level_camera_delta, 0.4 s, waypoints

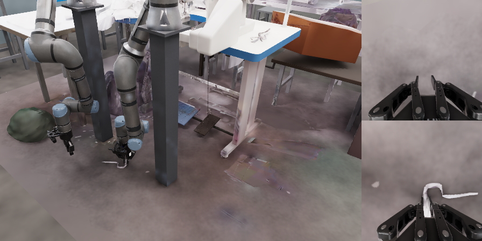R -324 1197 1327, 0 100 0, -98 0 18, 18. L -665 1128 1333, -1 100 -1, -63 0 78, 40. Camera 1213, 1 55 83, 100 -2 0

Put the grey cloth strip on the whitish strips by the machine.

R504424470503491494482 L500500500500500500499
